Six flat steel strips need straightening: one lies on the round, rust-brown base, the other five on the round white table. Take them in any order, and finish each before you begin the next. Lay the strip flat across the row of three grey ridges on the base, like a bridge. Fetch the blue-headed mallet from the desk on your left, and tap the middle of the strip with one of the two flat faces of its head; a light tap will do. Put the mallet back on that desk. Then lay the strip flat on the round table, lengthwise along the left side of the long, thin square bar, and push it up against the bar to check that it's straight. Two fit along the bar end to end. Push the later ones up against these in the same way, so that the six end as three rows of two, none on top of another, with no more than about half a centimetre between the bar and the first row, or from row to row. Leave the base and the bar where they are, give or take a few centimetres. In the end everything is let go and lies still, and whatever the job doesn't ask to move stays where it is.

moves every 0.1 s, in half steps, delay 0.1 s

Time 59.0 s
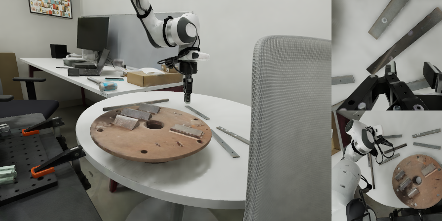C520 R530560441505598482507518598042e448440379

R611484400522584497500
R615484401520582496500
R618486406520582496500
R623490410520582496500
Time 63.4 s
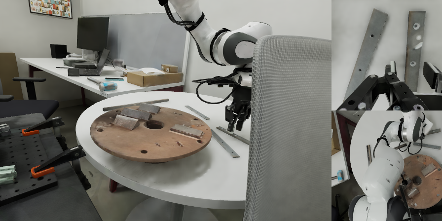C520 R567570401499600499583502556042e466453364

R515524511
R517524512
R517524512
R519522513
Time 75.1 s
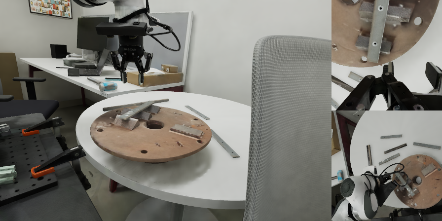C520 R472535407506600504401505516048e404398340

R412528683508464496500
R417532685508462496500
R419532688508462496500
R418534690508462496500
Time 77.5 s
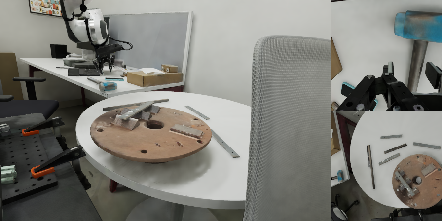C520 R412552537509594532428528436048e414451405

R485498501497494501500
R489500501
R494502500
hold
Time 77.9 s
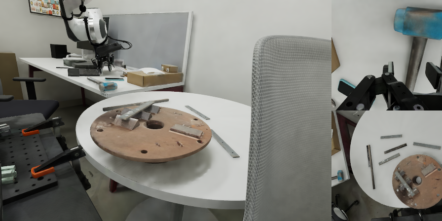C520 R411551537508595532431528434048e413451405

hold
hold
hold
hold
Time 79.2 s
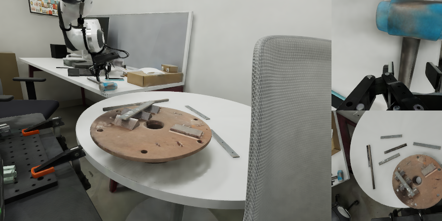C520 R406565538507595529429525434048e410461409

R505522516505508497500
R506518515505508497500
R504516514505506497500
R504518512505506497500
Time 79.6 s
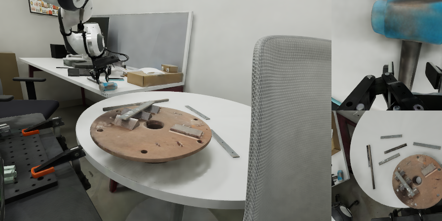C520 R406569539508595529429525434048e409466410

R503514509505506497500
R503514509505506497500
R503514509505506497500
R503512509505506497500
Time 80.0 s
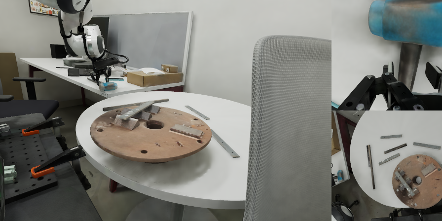C520 R406571539508596528429525435048e409468410

R503512509507506498500
R503508509507506498500
R503506509507506498500
R503502509505506497500
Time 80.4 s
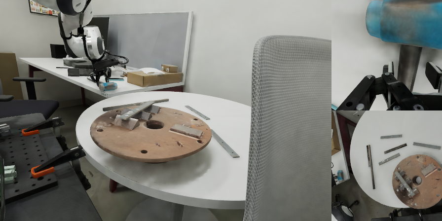C520 R406573539508595529429525435048e409469410

R503500509505506497500
R503500509505506497460
R504502508504506499460
R504502508504504499460
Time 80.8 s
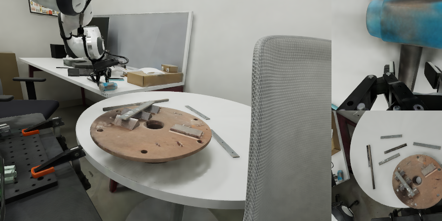C520 R406573539508595529428526435040e408469410

R503502505504502499465
R501504503503502499474
R499502502503502499474
R499502502501500498474
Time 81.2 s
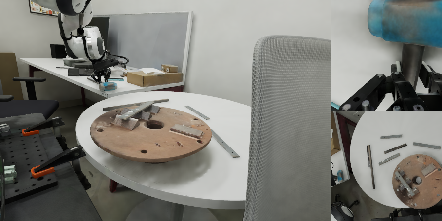C520 R406572540509595530427527437027e408469410

hold
hold
hold
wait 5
R503480497
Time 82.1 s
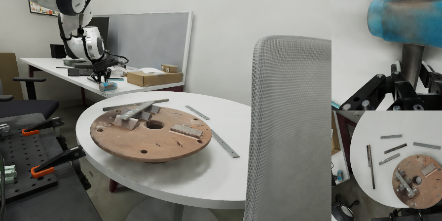C520 R406572540509595531427528437027e408468410

R506456494
R515406482499500502490
R523356470
R536320442494504511490
R547298415488506517490
R563314369479510527490
R569340331470510532490
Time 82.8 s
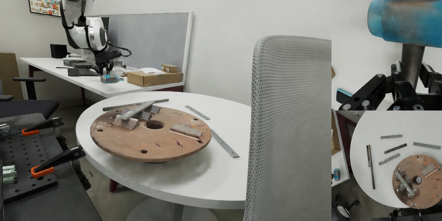C520 R410560540507595531425526440027e412459408

R573372299466510539490
R573394282464512545490
R569408272463512547490
R565412273465512549490
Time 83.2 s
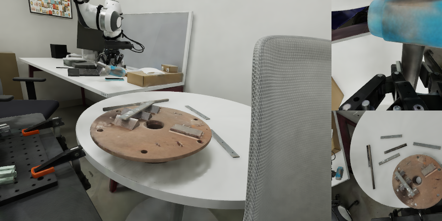C520 R426544517489598517415499447027e426439395

R558414275468512551490
R552414279470512551490
R551416283474512553490
R548420286475512555490
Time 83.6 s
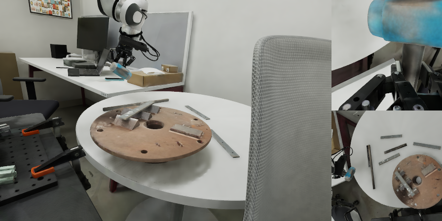C520 R441539489465594503414469458027e438430380

R546422292479514556490
R544422298481514557490
R542424303482514559490
R541424307484514560490
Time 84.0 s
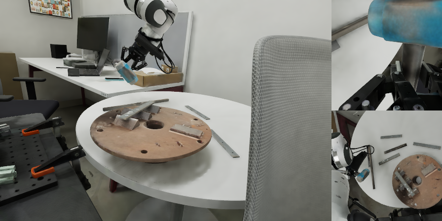C520 R454536460442581497422443473027e447426366

R544428312488516561490
R544432318491518565490
R545436327492518567490
R549436335496518568490
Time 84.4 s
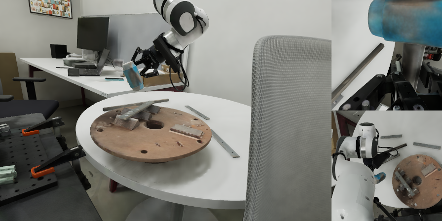C520 R467533431422563497438423487027e455428354

R547436360499518565490
R544434380503516560490
R530430417504512550490
R518428445508508540490
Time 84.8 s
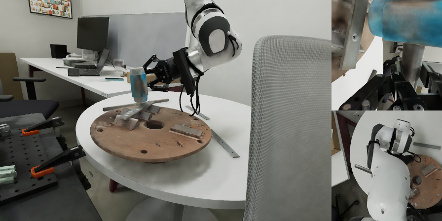C520 R477535406409541503459409499027e464436345

R503424480510504528490
R492420499510500520490
R484418509509498516490
R482416511510498514490
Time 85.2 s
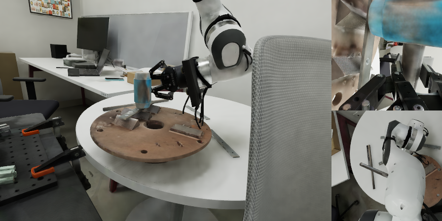C520 R480536400406533506467406501027e468442342

R480418508510498514490
R480420508510498514490
R482430503507498511490
R485448495504498508490
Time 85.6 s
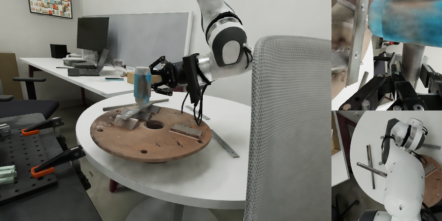C520 R480531402405529506471404498027e468442342

R491468491
R492486491
R492500493
R491506495
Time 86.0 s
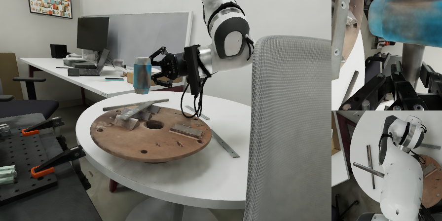C520 R479524402404527506472404496027e467439342

R492508497
R497506501
R501504504
R503504505
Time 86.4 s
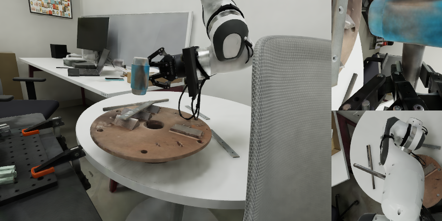C520 R478525401403526506474403497027e467439341

R504504506
R503504503
hold
hold
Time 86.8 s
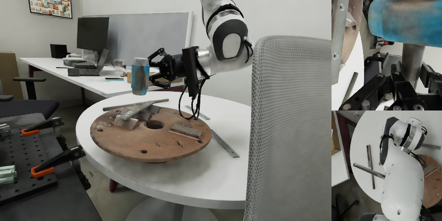C520 R478525401404526506474404497027e467439341

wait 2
R503520499
R504542499
R503570499
R501596496
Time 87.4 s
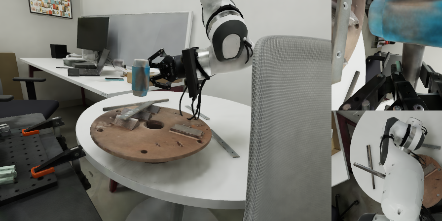C520 R478527402404527507472404496027e467440341

R502614494
R500600494
R503520497
R509448497499494497490
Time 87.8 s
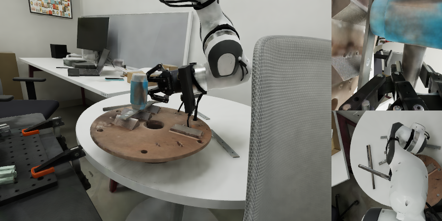C520 R477537402404525509474403496027e470445341

R514426496497494495490
R510408495497494497490
R504426495
R499454496
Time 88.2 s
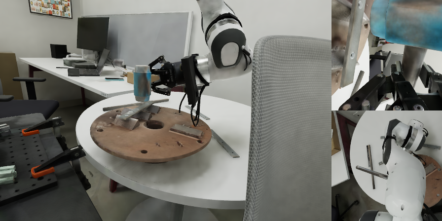C520 R479529402404528507472404495027e468441341

R496480494494500504490
R493494496496500507490
R491498495496500507490
R495498496496500505490
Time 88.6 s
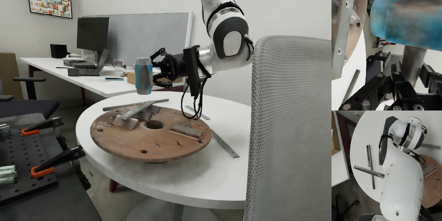C520 R479526401404529506471404494027e466439341

hold
R504498501
R503500503
R505500504
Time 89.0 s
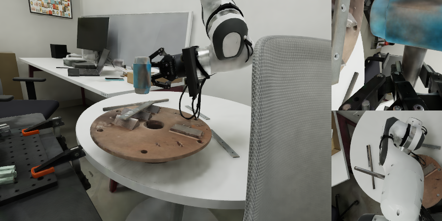C520 R478525401404527506473404496027e467439341

R505500504
R505500504
R505500504
R503500503
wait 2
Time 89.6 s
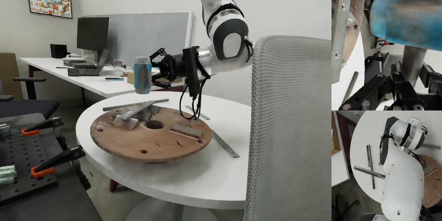C520 R478525401404527506473404496027e467439341

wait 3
R489500520500498494490
R479502539503494486490
R455504586507488473490
R431506625512484458490
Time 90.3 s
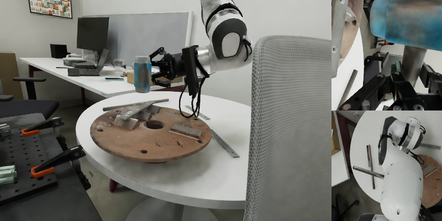C520 R478525404404528506472404494027e466439343

R410506651511480447490
R394502661512476439490
R393500656515476437490
R398504649515476435490
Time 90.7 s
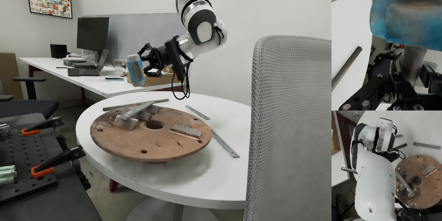C520 R466526430412547501454413484027e460433351

R409512640518476434490
R418520637520476435490
R424526639523478436490
R427528644527478437490
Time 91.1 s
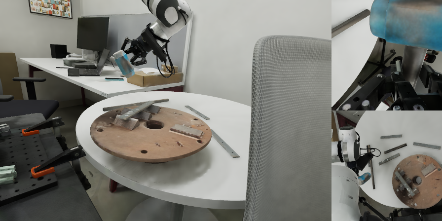C520 R450526456428569497435430470027e449426363

R431530650529476438490
R432528654531476439490
R434528661533476439490
R437526671535476440490
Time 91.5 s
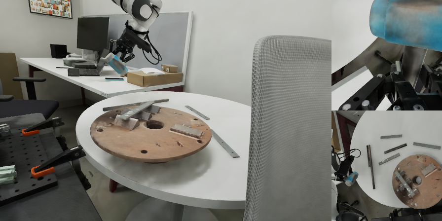C520 R435530479449586500423454455027e440425373

R440532680538476443490
R442536687539474446490
R442540694543474447490
R440540699545474447490
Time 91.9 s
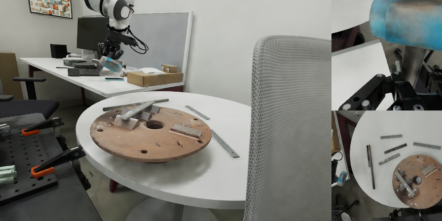C520 R422535502471595508421481442027e431429385

R442548694544474451490
R444556686542474455490
R454576664536478461490
R462594645532480466490
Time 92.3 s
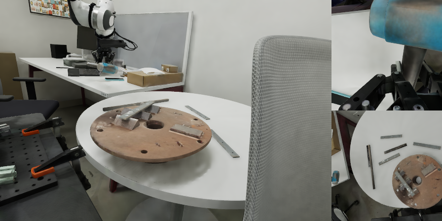C520 R410545524489597521426506433027e421441398

R476600616527484475490
R485598596523486480490
R493578578520488485490
R499556567520488485490
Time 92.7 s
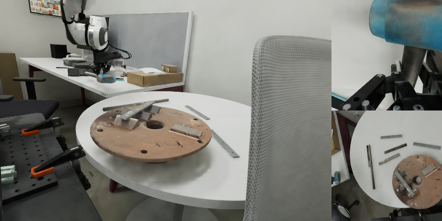C520 R405563535495596526429515432027e414458407

R499532559519488487490
R497514554517488487490
R494502549517488487490
R494496544515486486490
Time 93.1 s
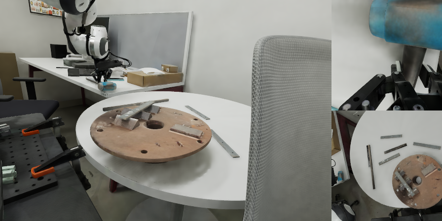C520 R405572538496596527428516433027e412468409

R494498536515486486490
R494500532513486485490
R495500528513486487520
R496500526513486487520
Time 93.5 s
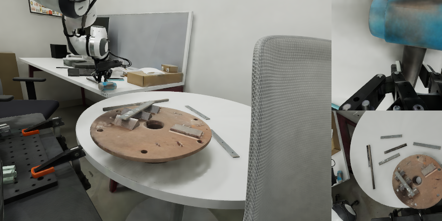C520 R405572540496596529428517433027e411470410

R496500526513486487520
R495502522511486487512
R492510516511486487500
R491514514508486488500
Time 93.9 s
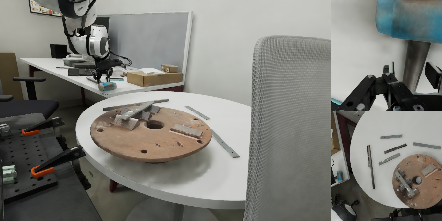C520 R405570541497595530428519433047e411470410

R490514511508486490500
R495510509506490494500
R500504506504492495500
R505498504
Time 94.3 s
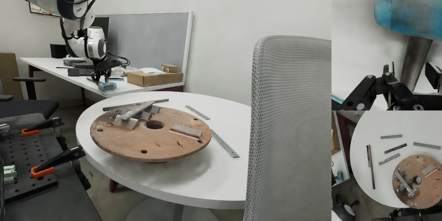C520 R403572542499595533432523431047e409471410

R506494502
R504494501
R501474498
R499454497
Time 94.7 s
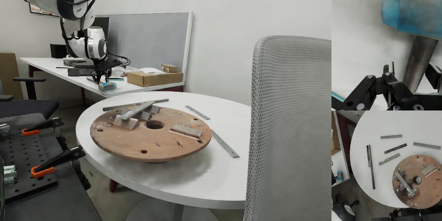C520 R404572544500594534434526429047e409472410

R498406493
R499360489
R511338461495506503500
R520340427490512505500
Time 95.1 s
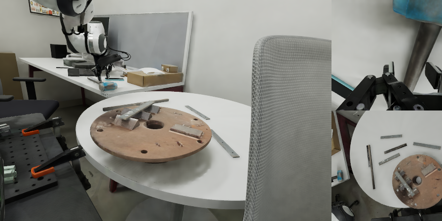C520 R405561547501593537434529430047e410467409

R539386370485522508500
R552428325482530511500
R564466287479536512500
R569482268481540513500
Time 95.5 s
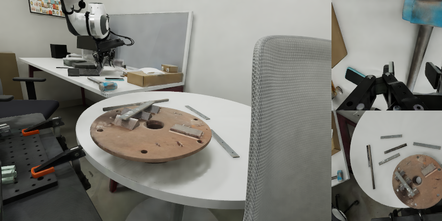C520 R412543539503593535429527435047e414447403

R571488256481544513500
R570486251484544511500
R570482251484546509500
R568478253484546509500
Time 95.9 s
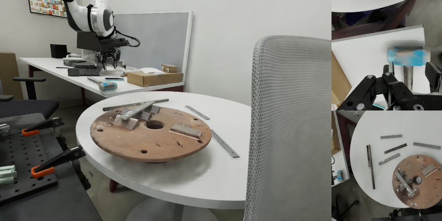C520 R425542513503596529417519448047e419428390

R566478256485546508500
R565476260487546508500
R566478265487546508500
R565478267489546509500
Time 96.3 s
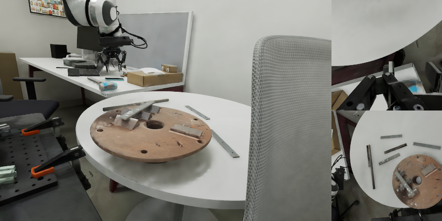C520 R438541485505598522407512464047e419414375

R564478270489546507500
R562478274489542507500
R562480276490540505500
R563480279490540505500
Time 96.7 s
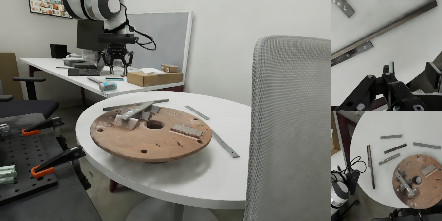C520 R451539457504599516401507485047e416405360

R563482279488540504500
R561482280487540506500
R556482282487540508500
R555482284487540508500
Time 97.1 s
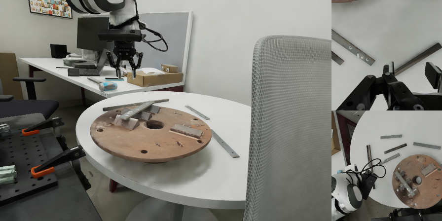C520 R465537430505599510400504504047e410400348

R551482289489540509500
R550484293489540509500
R539486313491536509500
R530488333491532509500
